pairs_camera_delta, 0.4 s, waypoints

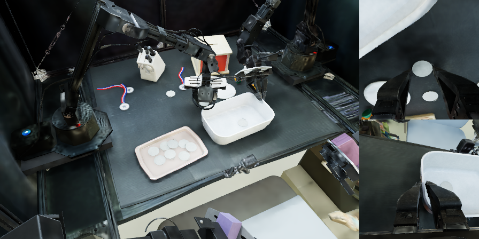R 297 -79 901, 28 94 -18, -88 18 -44, 5. L 97 -73 979, 0 68 73, -100 -4 4, 36. Camera 680, 0 -68 -73

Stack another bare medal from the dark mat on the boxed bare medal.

R: position x=+0 y=+0 z=+0 grip=-4 | L: position x=-1 y=-1 z=+1 rotation rx=-0.1 ry=+0.0 rz=+0.0 grip=+12
